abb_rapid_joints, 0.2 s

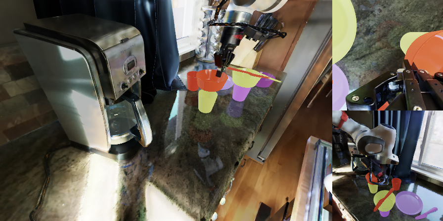R joints -13 0 0 -128 16 125 -18, 508 -70 149, 0 23 -97, 10 97 23, 2. Camera 270 537 428, 52 -60 -61, -75 -66 1
MoveAbsJ [-13.2,0.0,0.1,-127.9,15.7,124.6,-17.5], vmax, fine, tool0;
g_MoveTo 2.4;

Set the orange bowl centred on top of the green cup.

MoveAbsJ [-12.7,-1.4,0.5,-130.5,17.5,126.6,-17.4], vmax, fine, tool0;
g_MoveTo 0.0;
